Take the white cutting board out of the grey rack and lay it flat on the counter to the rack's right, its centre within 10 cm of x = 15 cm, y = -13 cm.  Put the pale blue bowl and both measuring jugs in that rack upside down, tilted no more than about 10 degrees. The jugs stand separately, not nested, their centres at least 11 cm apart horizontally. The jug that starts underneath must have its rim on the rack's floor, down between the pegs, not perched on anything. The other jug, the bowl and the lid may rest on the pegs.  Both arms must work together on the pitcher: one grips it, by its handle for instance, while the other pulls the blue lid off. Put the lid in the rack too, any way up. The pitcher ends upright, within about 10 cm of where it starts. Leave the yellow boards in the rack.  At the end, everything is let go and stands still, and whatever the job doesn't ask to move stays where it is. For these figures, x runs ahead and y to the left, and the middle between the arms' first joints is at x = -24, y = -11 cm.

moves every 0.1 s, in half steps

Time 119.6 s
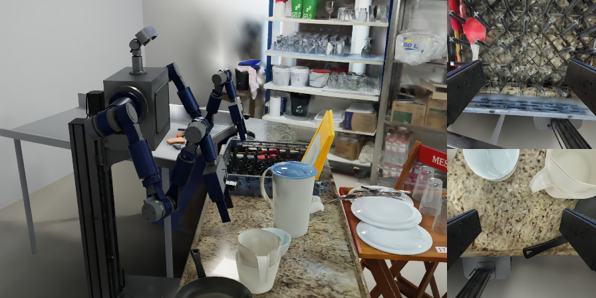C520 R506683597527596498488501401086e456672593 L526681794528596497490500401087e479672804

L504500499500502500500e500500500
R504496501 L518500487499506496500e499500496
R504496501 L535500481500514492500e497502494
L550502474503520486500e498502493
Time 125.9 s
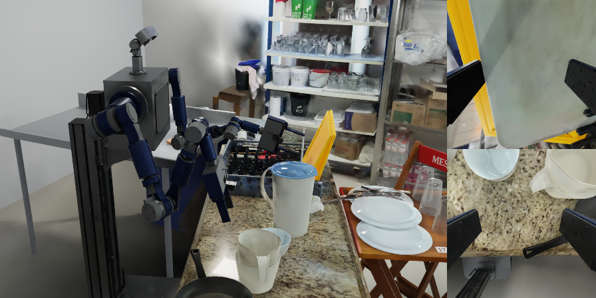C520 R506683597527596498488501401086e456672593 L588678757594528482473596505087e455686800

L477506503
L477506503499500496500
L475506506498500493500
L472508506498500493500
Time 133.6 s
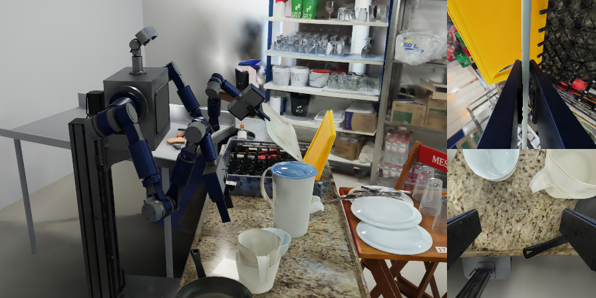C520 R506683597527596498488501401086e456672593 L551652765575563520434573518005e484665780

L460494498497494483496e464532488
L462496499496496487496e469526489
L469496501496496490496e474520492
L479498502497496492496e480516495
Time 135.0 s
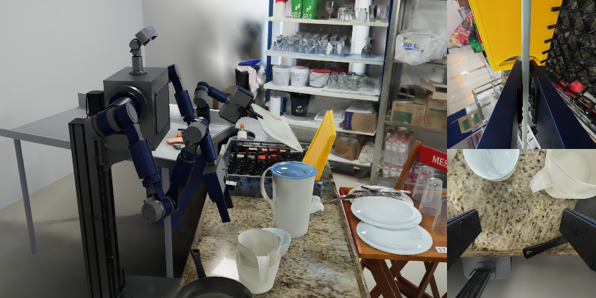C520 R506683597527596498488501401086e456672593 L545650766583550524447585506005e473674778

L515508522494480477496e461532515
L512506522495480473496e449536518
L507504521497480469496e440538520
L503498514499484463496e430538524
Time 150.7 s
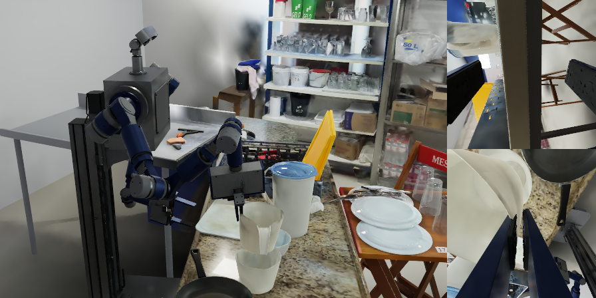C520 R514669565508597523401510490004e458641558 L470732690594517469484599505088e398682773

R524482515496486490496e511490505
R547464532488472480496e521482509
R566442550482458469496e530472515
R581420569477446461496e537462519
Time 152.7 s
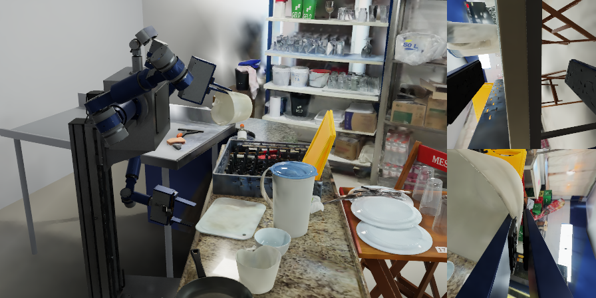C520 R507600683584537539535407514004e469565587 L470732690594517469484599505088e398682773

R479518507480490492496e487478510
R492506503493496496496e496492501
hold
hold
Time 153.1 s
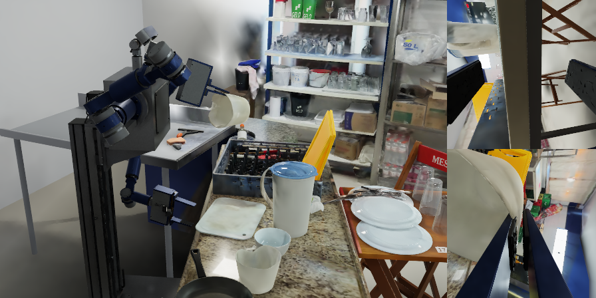C520 R505602683584537539532407521004e468562588 L470732690594517469484599505088e398682774

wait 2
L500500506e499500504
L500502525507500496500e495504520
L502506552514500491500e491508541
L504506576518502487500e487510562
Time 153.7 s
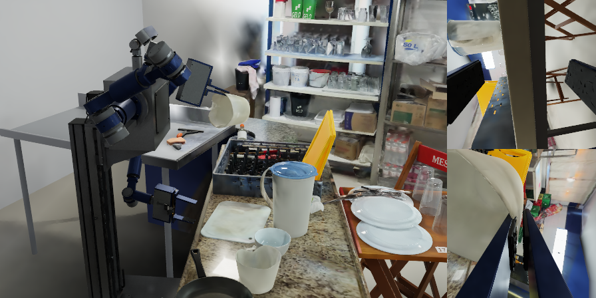C520 R505602683584537539531407521004e468562588 L472732697595513470490599511088e397683780

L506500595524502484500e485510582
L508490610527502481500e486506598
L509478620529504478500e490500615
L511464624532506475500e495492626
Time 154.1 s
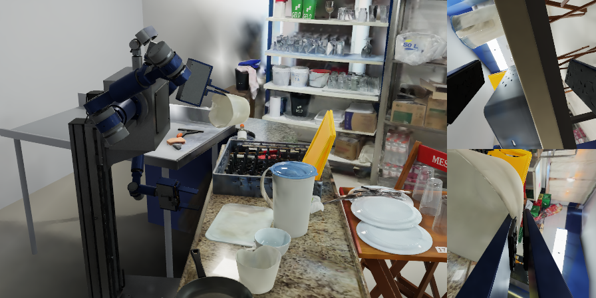C520 R505602683584537539531407521004e468562588 L474728721595504470506595532088e395683802

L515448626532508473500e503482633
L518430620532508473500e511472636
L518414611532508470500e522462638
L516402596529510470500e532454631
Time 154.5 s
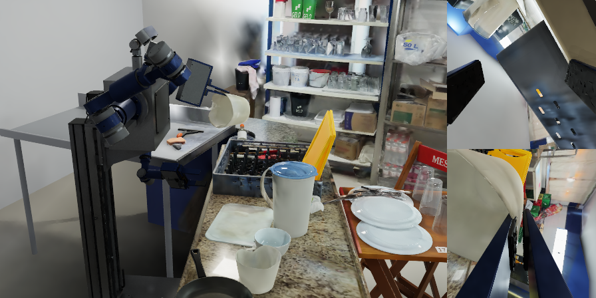C520 R505602683584537539531407521004e468562588 L478714744594493466525583551088e397678827

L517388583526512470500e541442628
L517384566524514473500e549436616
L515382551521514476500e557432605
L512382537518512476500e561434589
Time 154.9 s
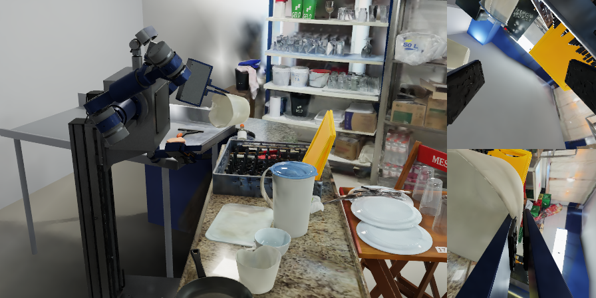C520 R505602683584537539531407521004e468562588 L482685760586479454548562562088e408664854

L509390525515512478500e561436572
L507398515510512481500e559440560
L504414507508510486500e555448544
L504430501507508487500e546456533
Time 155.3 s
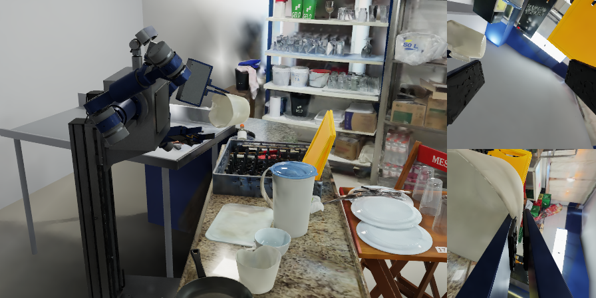C520 R505602683584537539531407521004e468562588 L484664763579471446560550562088e420652866

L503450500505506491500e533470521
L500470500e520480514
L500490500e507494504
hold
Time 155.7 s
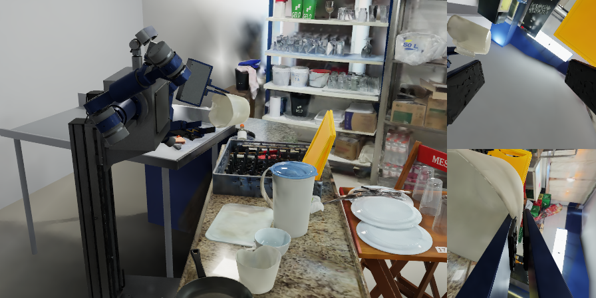C520 R505602683584537539531407521004e468562588 L484658763577470444563548562088e424648869

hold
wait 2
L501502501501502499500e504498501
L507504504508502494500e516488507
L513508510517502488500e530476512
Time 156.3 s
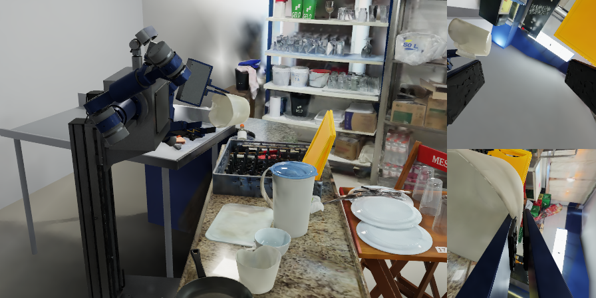C520 R505602683584537539531407521004e468562588 L484659763577471443564545562088e425647869

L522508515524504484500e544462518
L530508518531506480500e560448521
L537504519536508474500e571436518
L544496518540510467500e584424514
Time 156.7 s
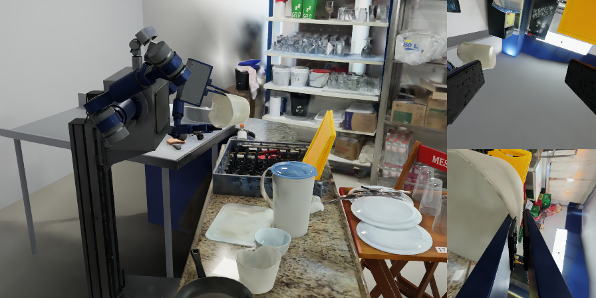C520 R505602683584537539531407521004e468562588 L491661767568474432573515567088e439634873

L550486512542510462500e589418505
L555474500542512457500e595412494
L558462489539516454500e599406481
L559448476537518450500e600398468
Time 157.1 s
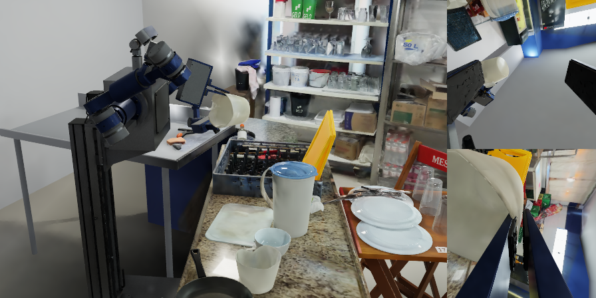C520 R505602683584537539531407521004e468562588 L504654767553476419575469558088e460615871

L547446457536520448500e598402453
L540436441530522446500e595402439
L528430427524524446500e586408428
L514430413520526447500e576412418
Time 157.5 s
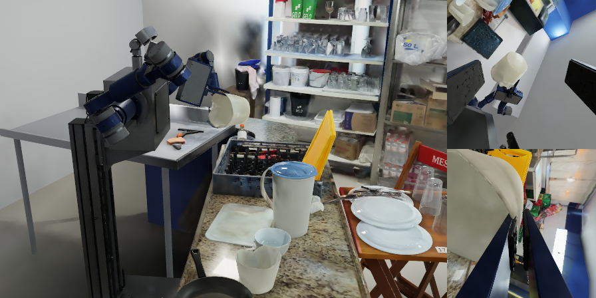C520 R505602683584537539531407521004e468562588 L511640754529478407562430536088e479595857

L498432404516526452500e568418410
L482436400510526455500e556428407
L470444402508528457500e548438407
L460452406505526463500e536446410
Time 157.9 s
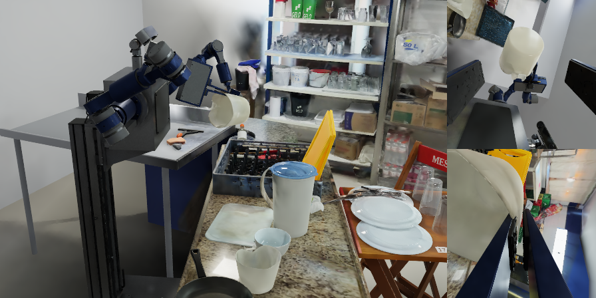C520 R505602683584537539531407521004e468562588 L507628733504480402540410520088e490581839

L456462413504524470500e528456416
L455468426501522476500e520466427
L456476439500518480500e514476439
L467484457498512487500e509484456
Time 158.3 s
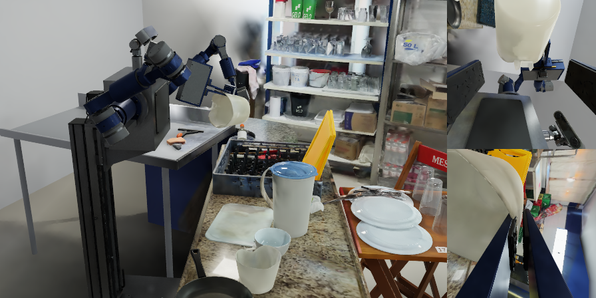C520 R505602683584537539531407521004e468562588 L498621718486481403526405515088e494574825

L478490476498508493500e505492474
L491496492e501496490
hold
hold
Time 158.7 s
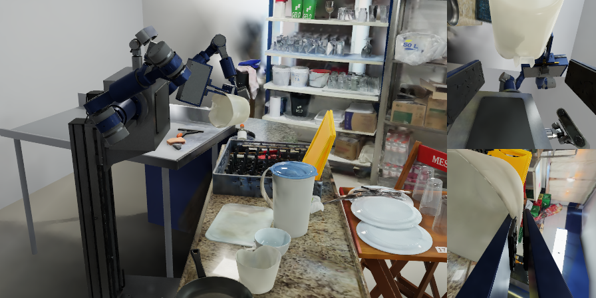C520 R505602683584537539531407521004e468562588 L497621716483481403524404515088e495572821

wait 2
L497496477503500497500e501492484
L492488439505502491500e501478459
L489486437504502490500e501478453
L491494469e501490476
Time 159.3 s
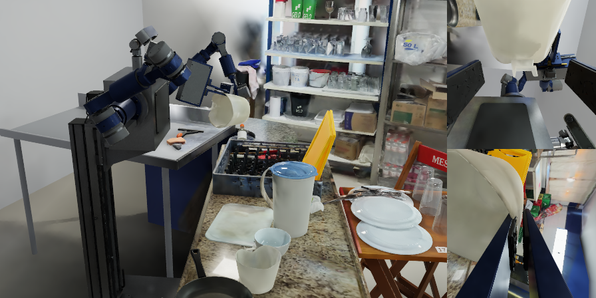C520 R505602683584537539531407521004e468562588 L495618707481484403520403513088e495569815

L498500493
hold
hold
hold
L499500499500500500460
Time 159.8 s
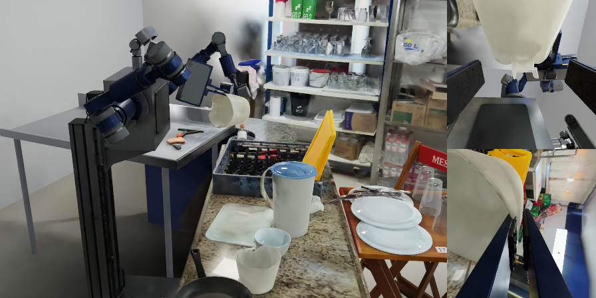C520 R505602683584537539531407521004e468562588 L495618706482484403519403512076e495569815

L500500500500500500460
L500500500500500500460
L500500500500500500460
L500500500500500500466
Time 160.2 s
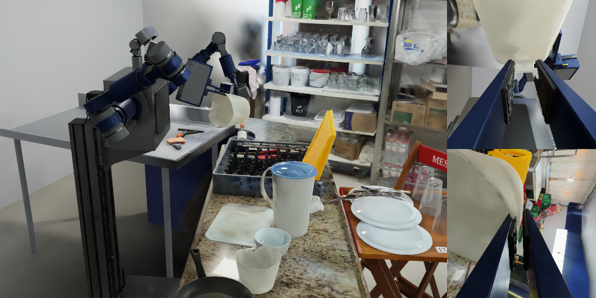C520 R505602683584537539531407521004e468562588 L495618706482484403519403512020e495569815

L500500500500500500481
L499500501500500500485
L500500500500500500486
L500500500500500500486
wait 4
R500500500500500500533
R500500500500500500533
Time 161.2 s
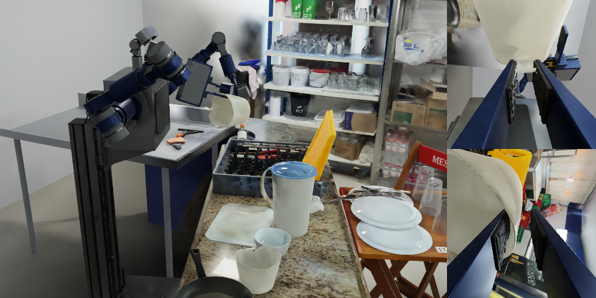C520 R505602683584537539531407521029e468562588 L495619706482485403519403512016e495569815

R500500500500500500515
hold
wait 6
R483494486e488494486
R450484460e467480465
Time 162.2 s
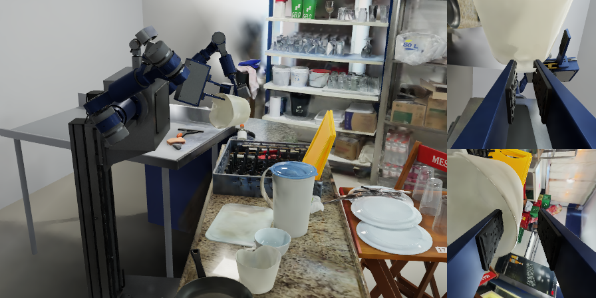C520 R501601681584537539531407521036e466561587 L495619706482485403519403512016e495569815

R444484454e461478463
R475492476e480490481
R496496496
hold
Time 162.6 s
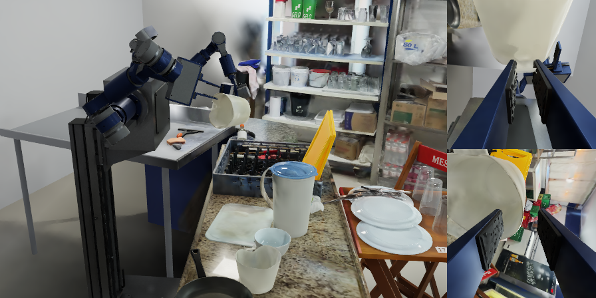C520 R496599677584537539531407521036e462559583 L495619706482485403519403512016e495569815

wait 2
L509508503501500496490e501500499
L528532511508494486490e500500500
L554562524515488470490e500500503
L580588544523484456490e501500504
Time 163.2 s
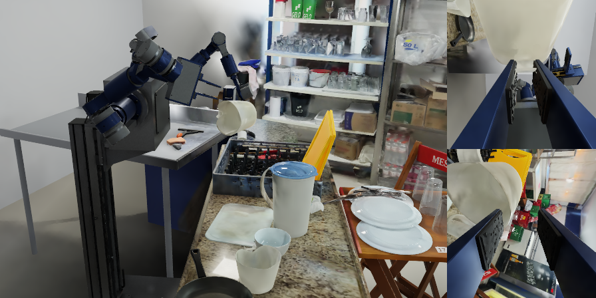C520 R496599677584537539531407521036e462559583 L501626709484492402506400507016e495569814

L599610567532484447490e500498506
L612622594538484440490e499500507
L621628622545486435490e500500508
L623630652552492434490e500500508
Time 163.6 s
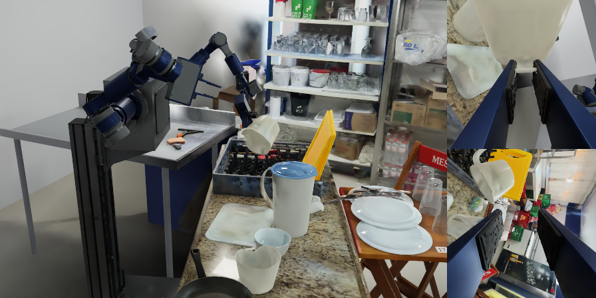C520 R496599677584537539531407521036e462559583 L525652729500525403462410477016e495569816

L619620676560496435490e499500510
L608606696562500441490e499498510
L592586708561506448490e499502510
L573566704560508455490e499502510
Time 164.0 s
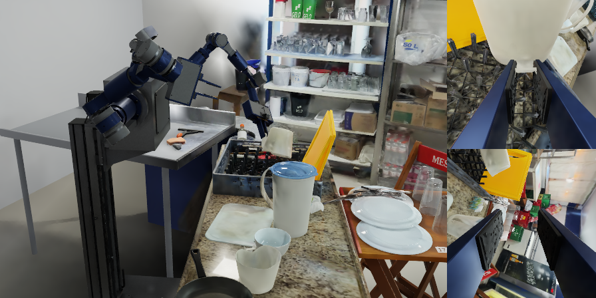C520 R496599677584537539531407521036e462559583 L551677777522565427426462444016e495569818

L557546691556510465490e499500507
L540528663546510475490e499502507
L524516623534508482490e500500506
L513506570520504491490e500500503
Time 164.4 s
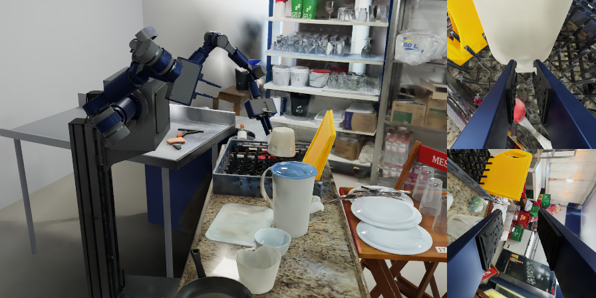C520 R496599677584537539531407521036e462559583 L559683808530580448418494443016e495569820

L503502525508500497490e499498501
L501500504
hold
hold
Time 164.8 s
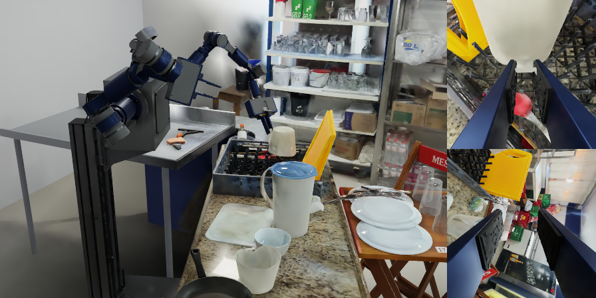C520 R496599677584537539531407521036e462559583 L560682810531581450418496443016e495569820

hold
L503512497500502500490
L506524494500504497490
L504516496
L500518500
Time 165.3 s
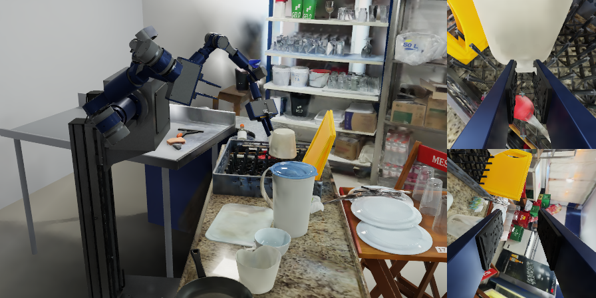C520 R496599677584537539531407521036e462559583 L560685809531580449417497445016e496572820

L500524500
L500526500
L500530500
L500524500
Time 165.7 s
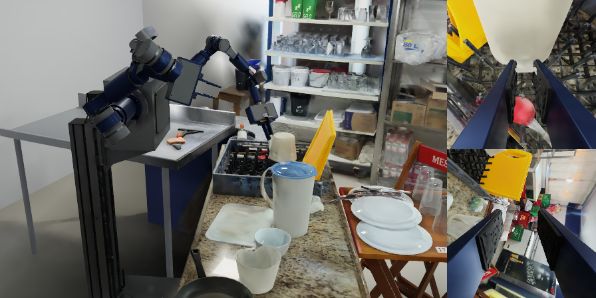C520 R496599677584537539531407521036e462559583 L560691809531580449417497445016e497575822

L500524500
L500528500
L499530501
L499528501
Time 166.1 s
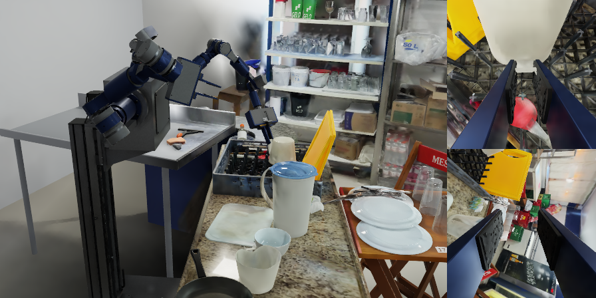C520 R496599677584537539531407521036e462559583 L560696809531580449417497445016e499579823

L500528500
L500528500
L500520500
L500516500
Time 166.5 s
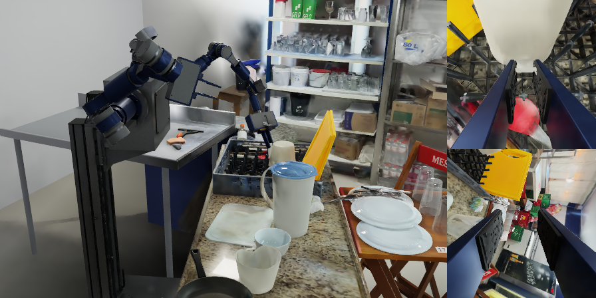C520 R496599677584537539531407521036e462559583 L561701809531580449417497445016e500583823

L500518500
L500512500500500500520
L500504500500500500520
L500500500500500500508
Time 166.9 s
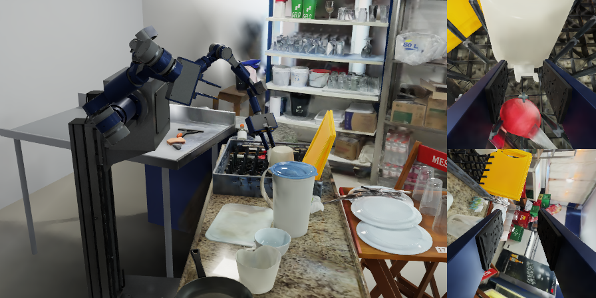C520 R496599677584537539531407521036e462559583 L561703809531580449417497445035e500584824

hold
hold
hold
L497488503500500500516
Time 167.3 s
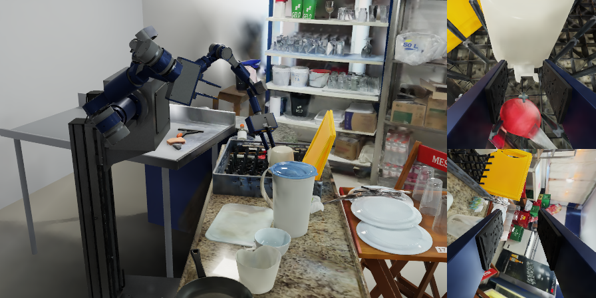C520 R496599677584537539531407521036e462559583 L560703809531580449417497445040e500584824

L496476507500500500516
L496474507
L497472506
L496472504
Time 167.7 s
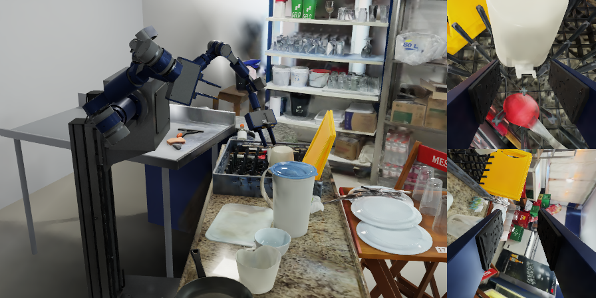C520 R496599677584537539531407521036e462559583 L560698811532580449417498444050e499580824

L497472506
L496474507
L497476506
L499486501
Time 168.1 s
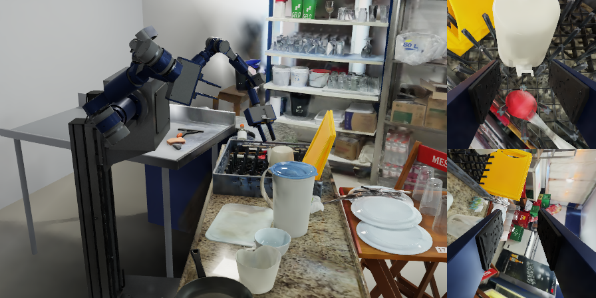C520 R496599677584537539531407521036e462559583 L559693812532580449417498444050e497577824

hold
hold
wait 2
R506508500501500504500e504508496
R520528505507506518500e518522495
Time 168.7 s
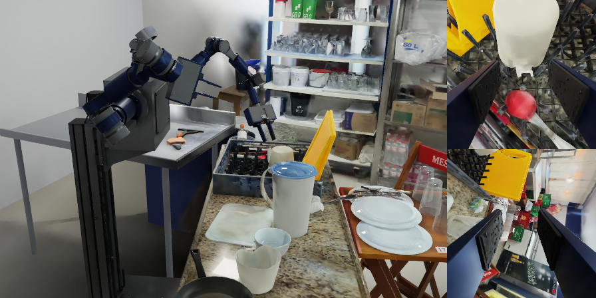C520 R497600677584539539534408519036e463560583 L559693812532580449417498444050e497576824

R538556512516512535500e535540501
R555586514522518549500e547562498
R568618513522524560500e555580500
R574646510525532566500e557596502
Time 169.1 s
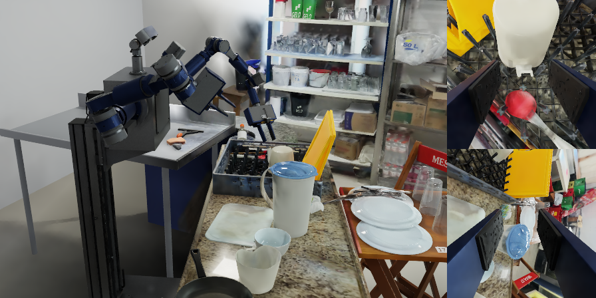C520 R510621680569563535568427497036e472574583 L559693812532580449417498444050e497576824

R574676501527540570500e552608503
R568702490523542569500e544616503
R552722478515544565500e534622505
R532736467511546561500e524622507
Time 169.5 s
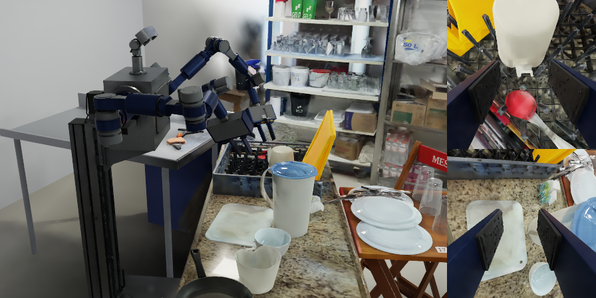C520 R524665676542586528587470462036e481598584 L559693812532580449417498444050e497576824

R509730459507544554500e513614507
R489714454501538545500e503604506
R475680454498532534500e497584506
R475636462498524526500e494562506
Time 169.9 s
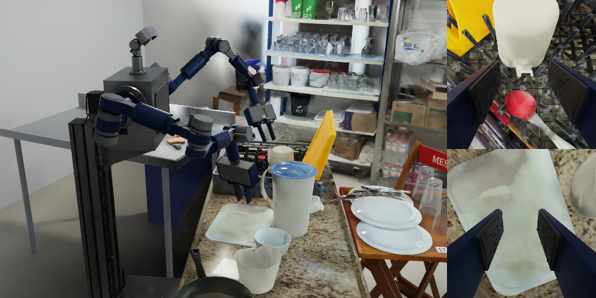C520 R522708666520596520579497438036e482618585 L559693812532580449417498444050e497576824

R483578478497512514500e496536504
R490528493499504504500e499514501
R497504500
hold
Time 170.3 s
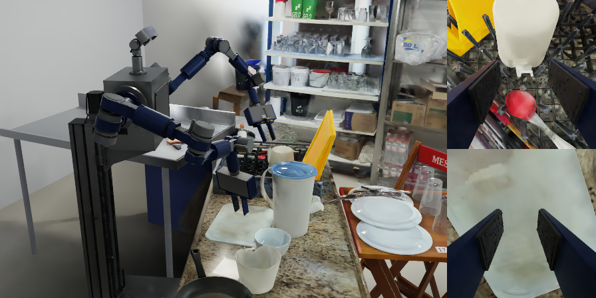C520 R519715665516597519576500435036e481623585 L559693812532580449417498444050e497576824

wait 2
R500512500
R500524500
R501526501
R500528500
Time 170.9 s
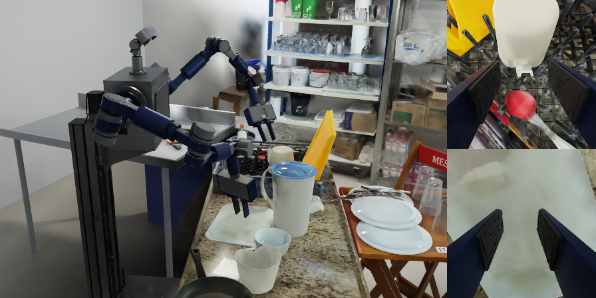C520 R520719665517597519576500435036e481625586 L559693812532580449417498444050e497576824

R500528500
R500528500
R499520501
R497512500
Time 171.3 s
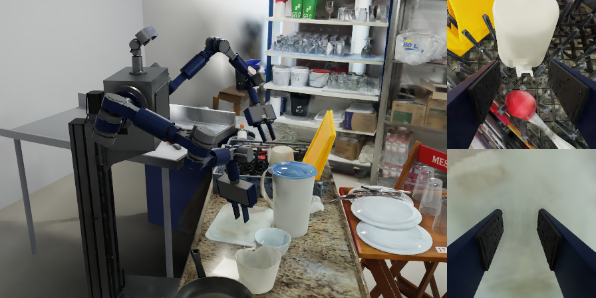C520 R520724665517597519576500435036e481627586 L559693812532580449417498444050e497576824

R500510500
R500508500
R500506500
R500506500
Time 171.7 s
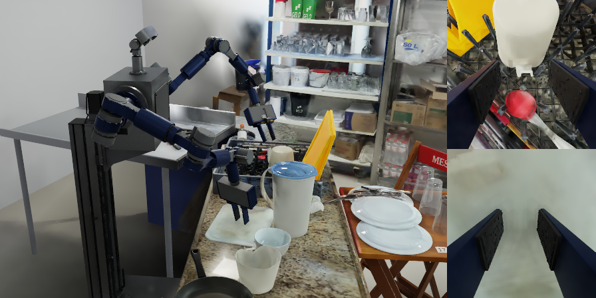C520 R520725665517597519576500435036e481628587 L559693812532580449417498444050e497576824

R499506501
R499504504
R500502506
R499500513
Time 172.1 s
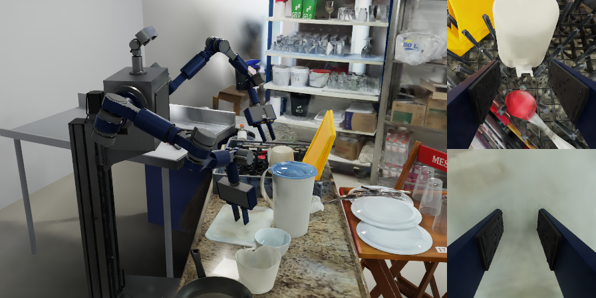C520 R520726666517597519576499435036e481629588 L559693812532580449417498444050e497576824

R496500521
R496500524
R499500524
R496500524
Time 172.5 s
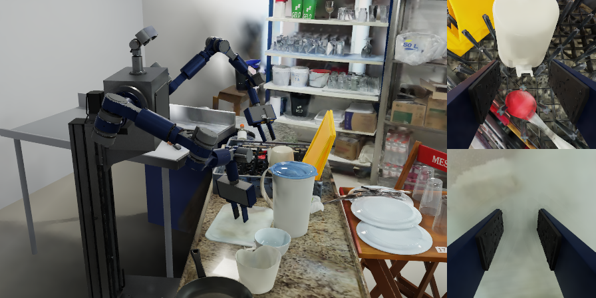C520 R519726671517597519577499436036e482630592 L559693812532580449417498444050e497576824

R496500524
R498500523
R496500524
R496502524
